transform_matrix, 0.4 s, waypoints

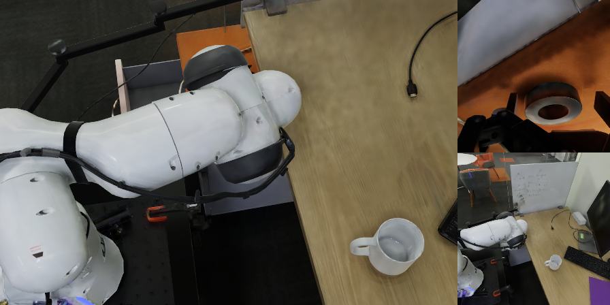R 465 -324 -209, 40 -26 -88, 56 83 0, 87. Camera -329 -210 1121, 47 -7 -88, -16 -99 0
matrix: -0.726 0.562 0.396 0.465 0.496 0.827 -0.265 -0.324 -0.476 0.004 -0.879 -0.209; gripper: 0.087

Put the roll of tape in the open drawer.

matrix: -0.725 0.564 0.395 0.464 0.498 0.826 -0.265 -0.324 -0.476 0.005 -0.880 -0.207; gripper: 0.084
